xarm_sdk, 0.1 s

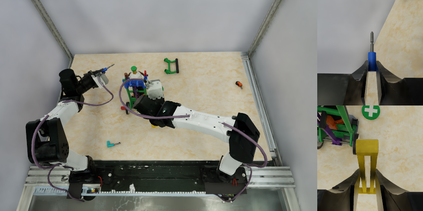R 269 -6 175, 79 6 -61, 13 -99 7, 24. L 452 259 215, 77 -63 -15, -49 -42 -76, 14. Camera -158 -46 946, 49 4 -87, 1 -100 -4
right.set_servo_cartesian([269.2, -6.5, 175.2, 173.9, -52.1, 12.4])
right.set_gripper_position(231)
left.set_servo_cartesian([452.0, 259.4, 215.1, -100.8, -39.2, -122.3])
left.set_gripper_position(131)

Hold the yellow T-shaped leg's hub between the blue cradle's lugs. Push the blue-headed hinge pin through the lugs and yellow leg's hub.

right.set_servo_cartesian([271.4, 44.0, 192.1, 177.9, -61.5, 4.1])
right.set_gripper_position(102)
left.set_servo_cartesian([425.7, 246.9, 217.0, -98.0, -31.8, -132.9])
left.set_gripper_position(4)
